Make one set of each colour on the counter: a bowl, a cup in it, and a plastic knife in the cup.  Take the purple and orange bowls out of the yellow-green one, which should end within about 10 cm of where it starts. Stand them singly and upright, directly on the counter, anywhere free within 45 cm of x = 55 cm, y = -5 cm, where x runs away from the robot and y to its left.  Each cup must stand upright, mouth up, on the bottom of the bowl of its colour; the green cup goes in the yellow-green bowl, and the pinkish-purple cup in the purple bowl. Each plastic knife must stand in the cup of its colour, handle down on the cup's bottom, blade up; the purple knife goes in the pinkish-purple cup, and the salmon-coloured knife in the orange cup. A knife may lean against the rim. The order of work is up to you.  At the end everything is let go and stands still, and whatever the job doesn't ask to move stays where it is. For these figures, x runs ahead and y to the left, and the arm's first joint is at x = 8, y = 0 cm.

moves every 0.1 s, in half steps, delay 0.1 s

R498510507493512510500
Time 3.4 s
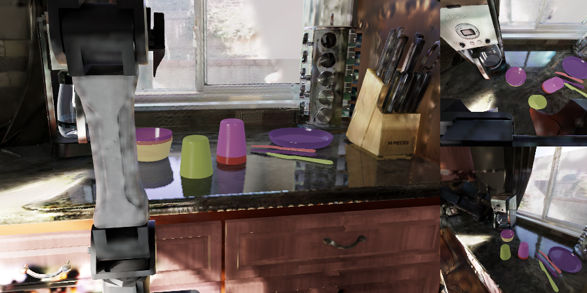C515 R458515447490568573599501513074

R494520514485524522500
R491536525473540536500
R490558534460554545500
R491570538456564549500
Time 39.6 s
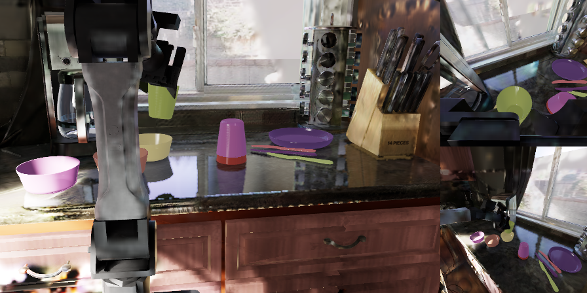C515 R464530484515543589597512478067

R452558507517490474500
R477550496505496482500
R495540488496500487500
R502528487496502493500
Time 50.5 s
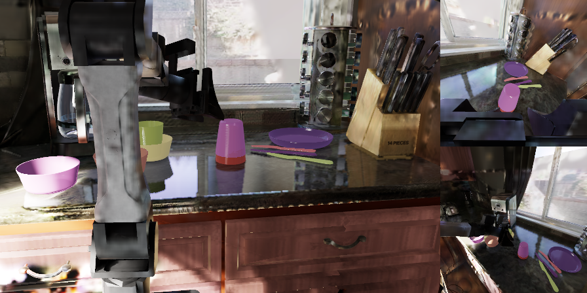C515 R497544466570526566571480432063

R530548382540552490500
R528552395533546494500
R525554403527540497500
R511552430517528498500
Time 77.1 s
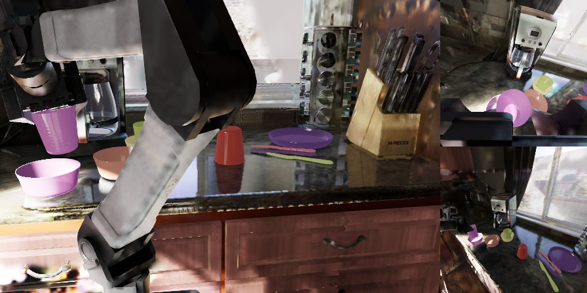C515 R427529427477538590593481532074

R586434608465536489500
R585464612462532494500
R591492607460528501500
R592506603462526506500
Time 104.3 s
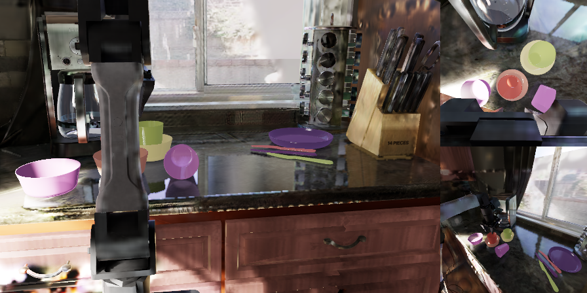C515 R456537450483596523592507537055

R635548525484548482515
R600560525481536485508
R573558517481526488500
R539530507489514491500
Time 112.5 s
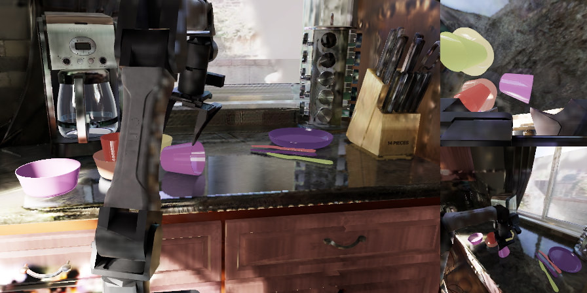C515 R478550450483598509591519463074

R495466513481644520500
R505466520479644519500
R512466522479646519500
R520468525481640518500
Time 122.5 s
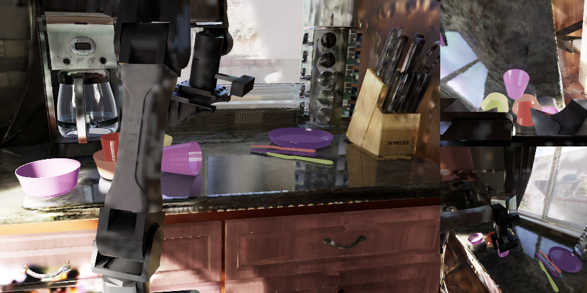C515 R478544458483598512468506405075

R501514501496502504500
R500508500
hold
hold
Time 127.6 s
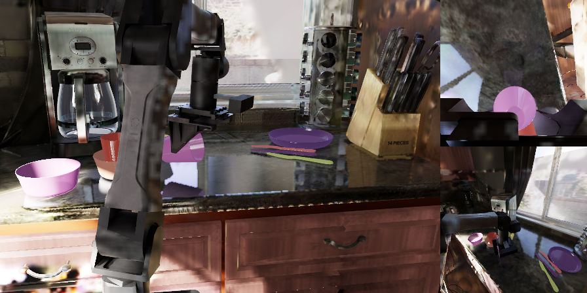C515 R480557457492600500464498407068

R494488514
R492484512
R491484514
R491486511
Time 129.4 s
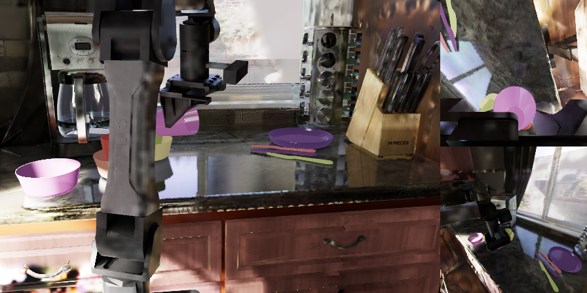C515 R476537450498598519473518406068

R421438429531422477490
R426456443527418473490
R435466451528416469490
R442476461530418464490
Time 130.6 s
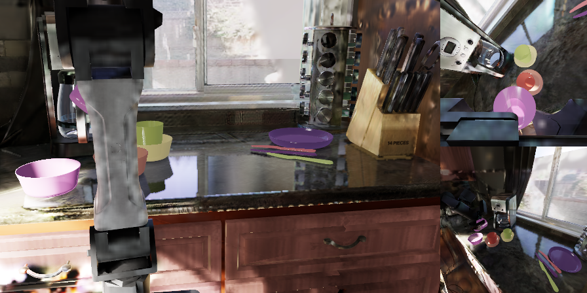C515 R438522440482574565583547470068

R448550491550434457490
R445558482551438455490
R446564479554440455490
R449570471557444458490
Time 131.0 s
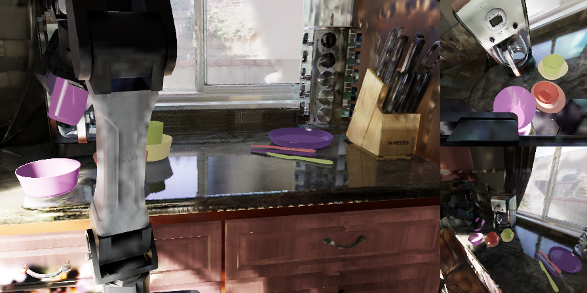C515 R424528441466556576592535515068

R453574464560448458490
R470568462552458462490
R483558464545468466490
R504540477529482476490
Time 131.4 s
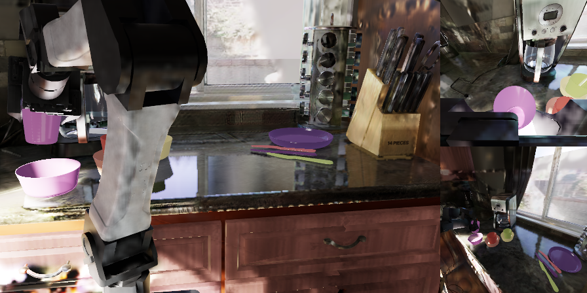C515 R412538436450537578586513549068

R516522488516494482490
R519510494509498489490
R517506495507500493490
R516506494507500496490
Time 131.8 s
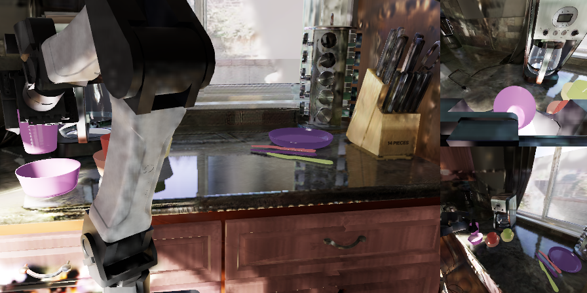C515 R411541435448535578584503555068

R516506494506500497490
R512506495
R506506497
R503506500
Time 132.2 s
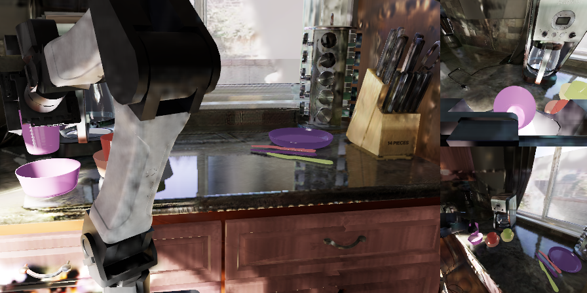C515 R413541434448534578583500555068

R503504500
hold
hold
hold
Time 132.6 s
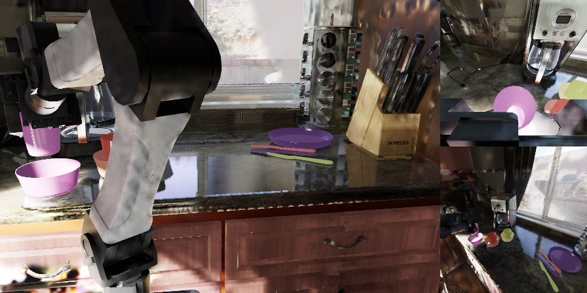C515 R413542434448534579583500555068

hold
R499516499
R499534499
R500558497
R502570496
R502574496494502497490
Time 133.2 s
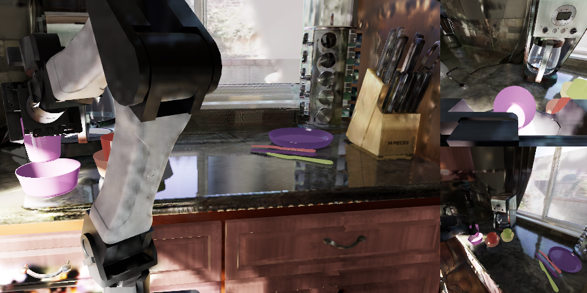C515 R413546434448531579583500555068

R501578499493502495490
R500566500492502494490
R500554497493500495490
R499532499
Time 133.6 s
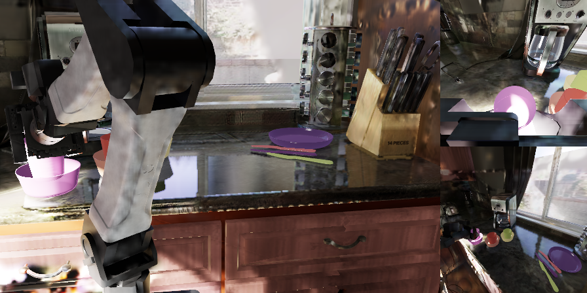C515 R414555433448532579584500555068

R499522499
R497518500494500497490
R497516500
R497516500494500497514
R497514500494500497507
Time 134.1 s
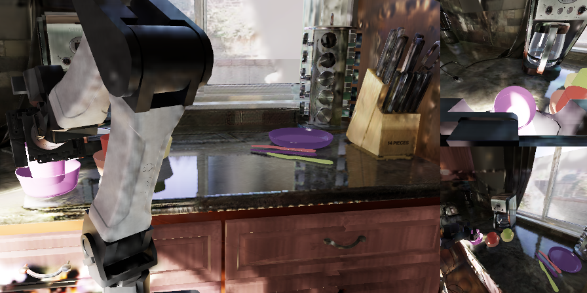C515 R414557433448532579584500554069

R497510500496500498506
R497506500
hold
hold
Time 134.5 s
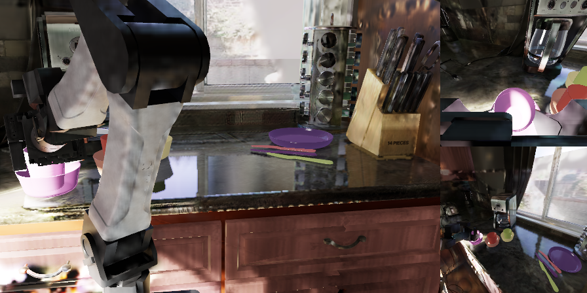C515 R414559433449534579584500555075

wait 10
R499496501
R499496501
R499496501
R500496503
R500494503
R507490490
R515486478
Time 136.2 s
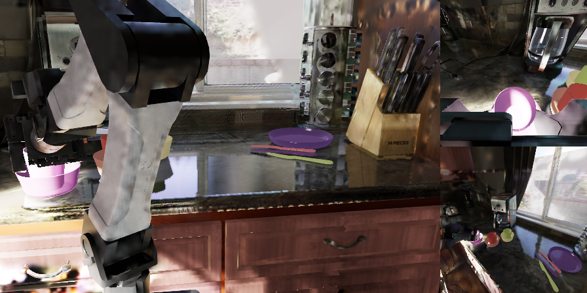C515 R414560433449535578584500555075

R523466465
R529450457507500505500
R536426453506502503500
R537402455504504504500
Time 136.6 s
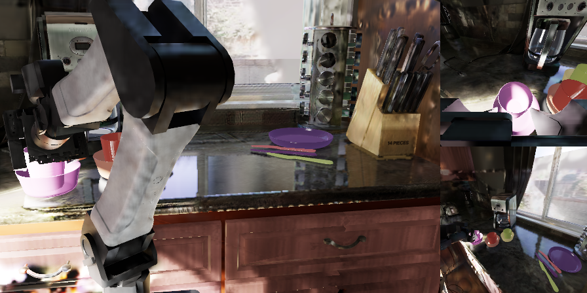C515 R418556426449538577583499555075

R537360490504518510489
R537330523505530514489
R546326544501542513500
R562340555494550511500
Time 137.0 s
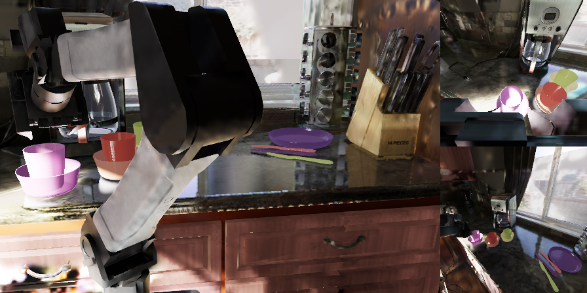C515 R424536423455540580587500549063

R578364572491562511500
R589380584490572512500
R602418602490582512500
R609448612491586514500
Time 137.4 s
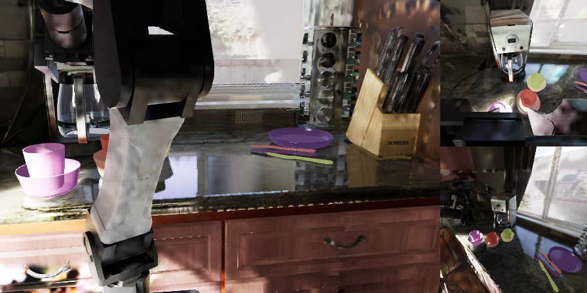C515 R436515434482546587598505518063

R620486615492588512489
R623508612492586512489
R629526604495582510500
R633534597498578510500
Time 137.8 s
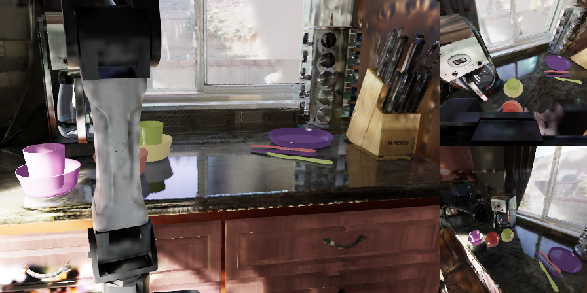C515 R454513454520553583596508472051

R638540585501574507500
R641540576503572506500
R645542568504570504500
R648544562506568503500
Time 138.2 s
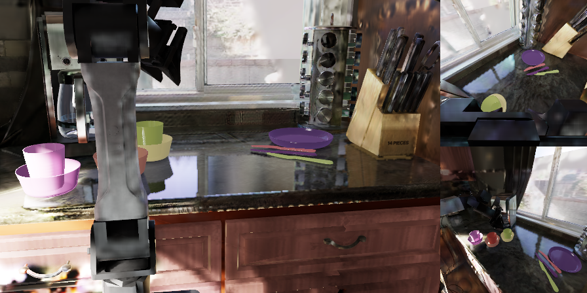C515 R476522469549556567577508437052

R652548553504566502489
R654550546506564500489
R654552537504560499500
R655556529506558497500
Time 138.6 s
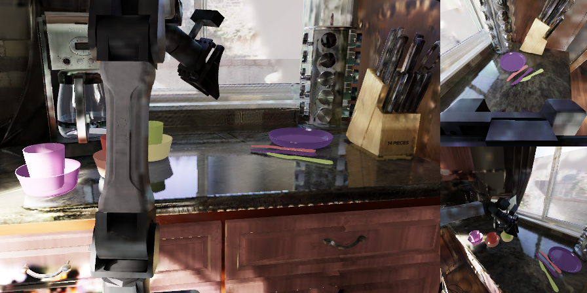C515 R500531478568557546551508414040

R655560520504556496500
R655564515504556496500
R654568507503552494500
R653570500505550493500
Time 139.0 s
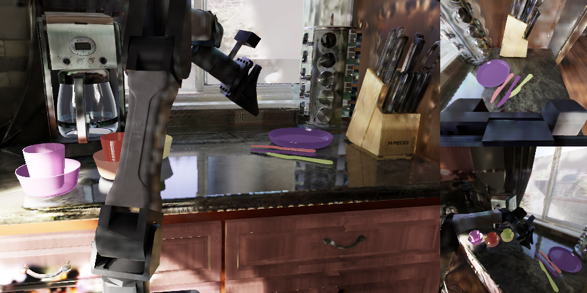C515 R525542482580556524523508403040

R646572490502546493500
R638574484502544493500
R610560483503534494500
R584548485503528494500
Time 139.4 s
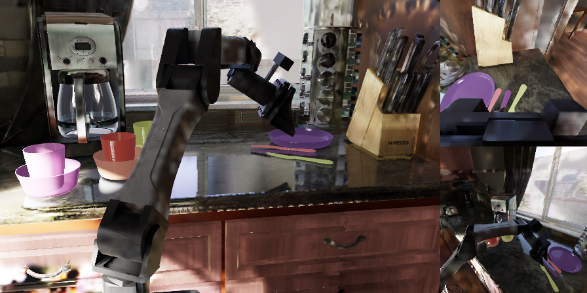C515 R548555482585553504500507400040

R547524489502516496500
R524508497503508497500
R511502498
R510502499
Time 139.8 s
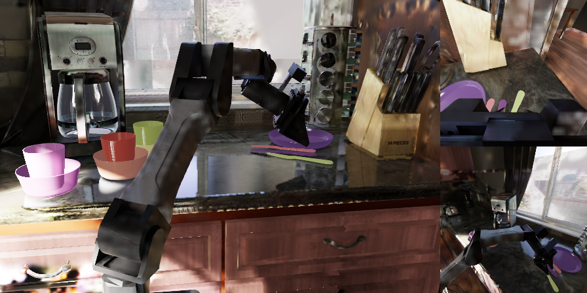C515 R555559480585552497492508401040

R510502499
R510504499
R509508498
R509512495
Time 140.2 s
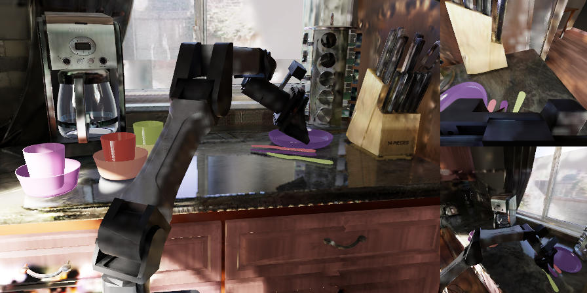C515 R556558481586552498492509401040

R506510495
R504504496
hold
hold
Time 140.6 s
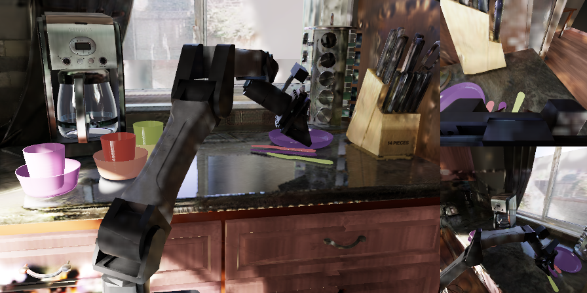C515 R557559480585552496491508401040

hold
R506512497497502500500
R514524495
R513540496494504503500
R510550493493502504500
R503552494490502504500
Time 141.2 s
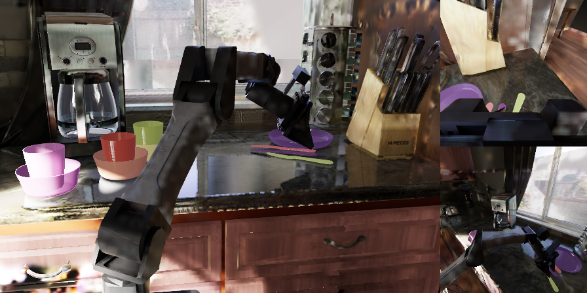C515 R558562480585552495489508401040

R497544497493500504500
R496538498493500504500
R497536497493500504500
R497538497493500504500
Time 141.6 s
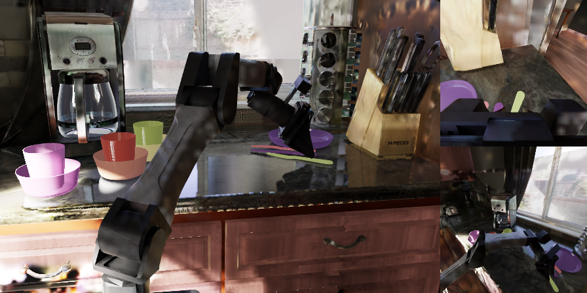C515 R559567479585553493489504401040

R496534498493500504500
R496522498
R496518498
R496518498
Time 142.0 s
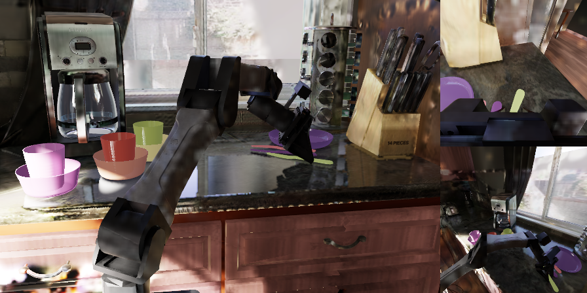C515 R559570479584553492488502401040

R496518498
R496518498497500503495
R496518498497500503495
R497518500497498503490
R496516501498498504490
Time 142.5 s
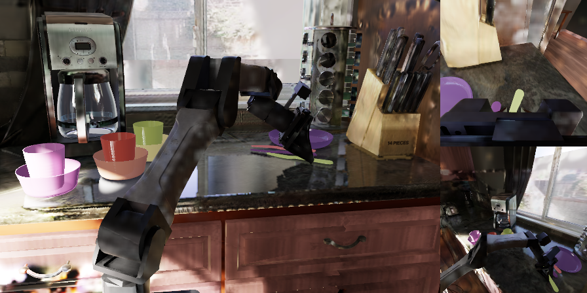C515 R559570479584553491488502401032

R496516501498498504490
R496516504498498504490
R497516503498498504495
R496516504498498504492
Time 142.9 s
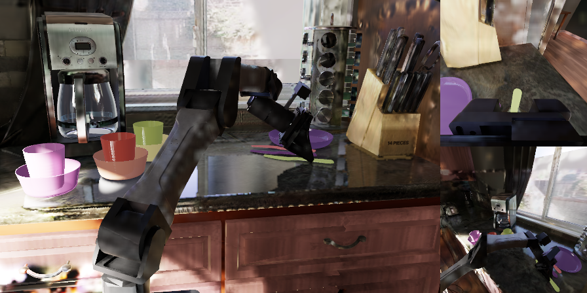C515 R559570478585552490488501401015

R496514504500498503493
R497514503500498503495
R497514503500498503494
R497514503500498503505
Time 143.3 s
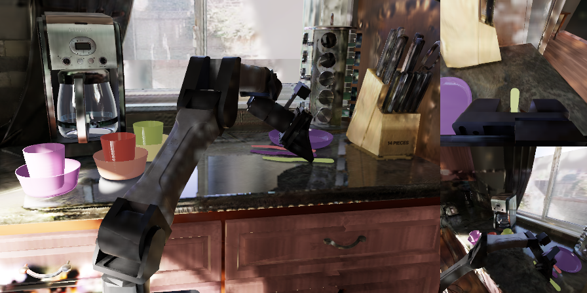C515 R559570478585552490488501401013

R496514501
R497498503503498503500
R497484503506498500500
R498462504510498499500
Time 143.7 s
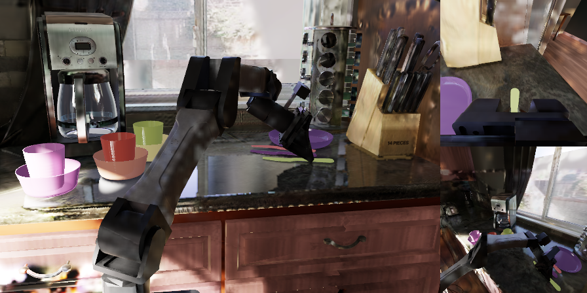C515 R559570478585552490488500401013

R498440504514498498500
R497408503520498495500
R497378503526498493500
R496360501530498491500
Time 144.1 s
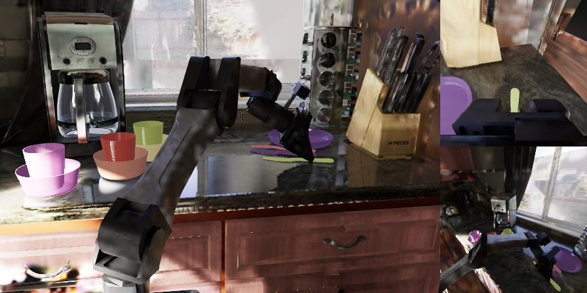C515 R559570479585552490488501401013

R496344498530500488500
R499352493527502486500
R502366490522502485500
R502380490519504485500
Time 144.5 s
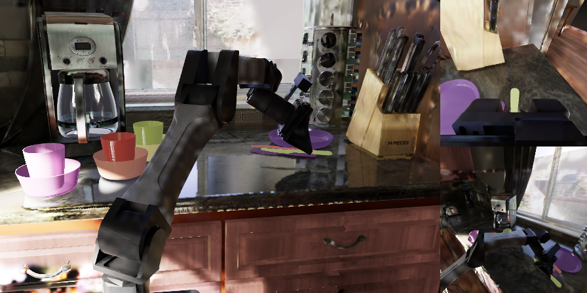C515 R558565480584554495490507401013

R503392489518504487500
R503394489518504487500
R503394489518504487500
R503398489515504486500
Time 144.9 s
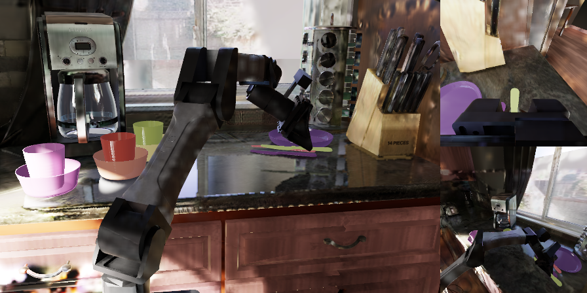C515 R558562480584554496490509401013

R503414489513504488500
R503440492507504490500
R502468493503502494500
R501492499
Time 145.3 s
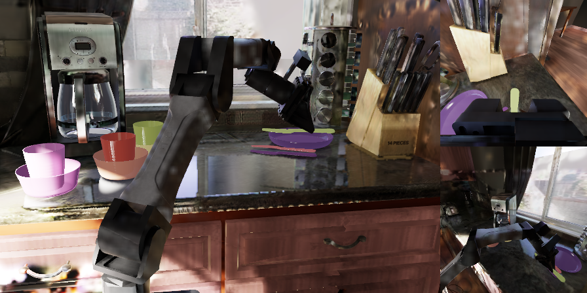C515 R558551479587550498489515402013

hold
hold
R477490505505496506500
R454480507511492509500
R415462514522486518500
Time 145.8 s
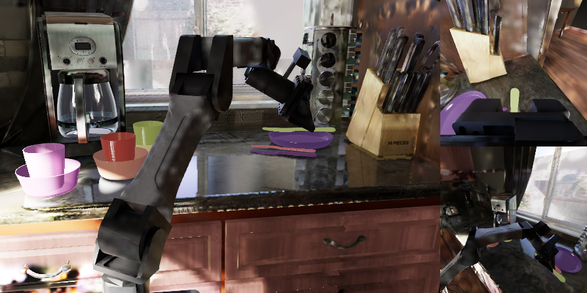C515 R558550478587550498489515402013

R379448522533482527500
R352446531540478537500
R342454535542478543500
R340466533541480550500
